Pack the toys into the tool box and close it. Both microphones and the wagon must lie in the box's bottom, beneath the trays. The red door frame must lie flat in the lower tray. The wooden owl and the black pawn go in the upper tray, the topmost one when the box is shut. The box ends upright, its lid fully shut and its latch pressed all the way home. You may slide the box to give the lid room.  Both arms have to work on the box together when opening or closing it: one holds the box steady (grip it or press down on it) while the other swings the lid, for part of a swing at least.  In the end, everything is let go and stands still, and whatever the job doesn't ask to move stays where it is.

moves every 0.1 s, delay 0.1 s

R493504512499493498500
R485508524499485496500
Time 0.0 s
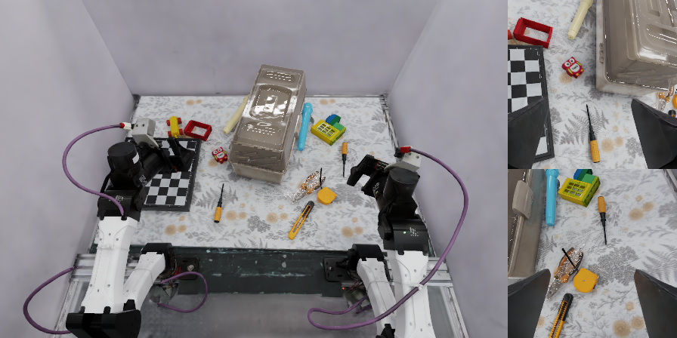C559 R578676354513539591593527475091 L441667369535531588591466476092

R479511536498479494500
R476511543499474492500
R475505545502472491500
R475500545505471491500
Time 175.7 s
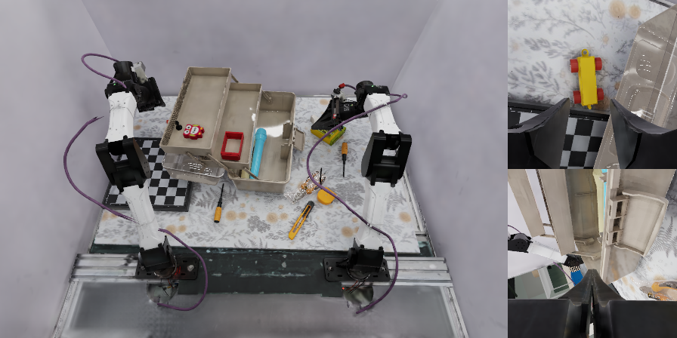C559 R546694412410542516541591493000 L402699444508574567595474518046

L507545499490498492500
L506545498490498493500
L506543498490498493500
L507539498491499494500
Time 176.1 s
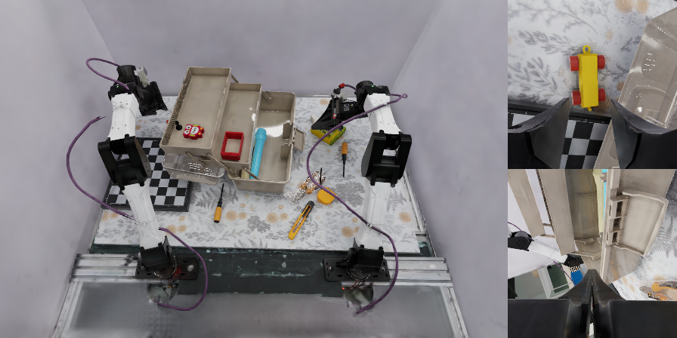C559 R546694412410542516541591493000 L403706445508577564594473521046

L506535497492499494500
L506532497492499494500
L505531497492498494500
L506532497492498494500
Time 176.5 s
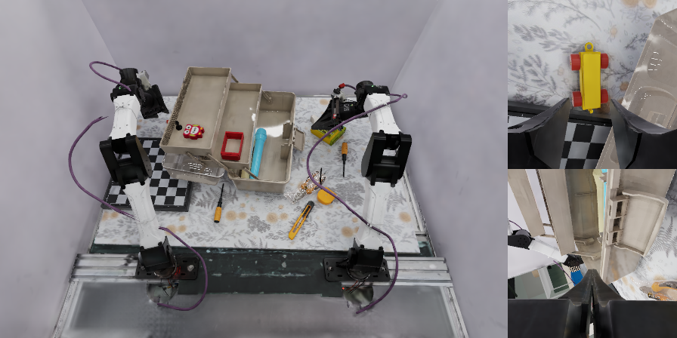C559 R546694412410542516541591493000 L403709445509578561593472522046

L506528497493499495500
L505523498494499495500
L505519498495499496500
L505518498495499496500
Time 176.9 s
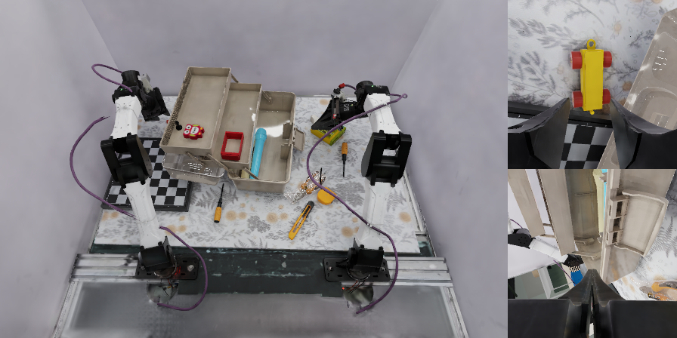C559 R546694412410542516541591493000 L403711444509579560593472523046

L504518498496499496500
L505518498496499496500
L504516498496500496500
L504513498497500497500
L504507498498501497500
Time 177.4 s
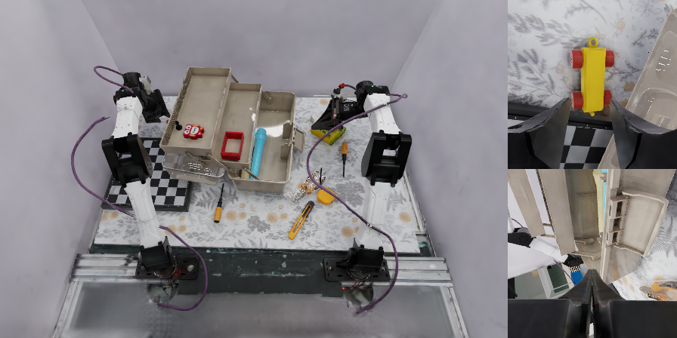C559 R546694412410542516541591493000 L403716444510581557592470525046

L502500499
L501496500
L500496500
L500497500
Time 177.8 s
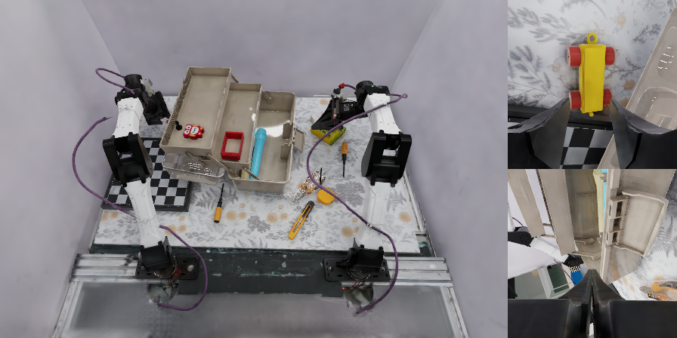C559 R546694412410542516541591493000 L404717444513582556592469525046

L499497501
L499497501
L499497501
L499497501
L499497501
L499497501
L500498501
hold
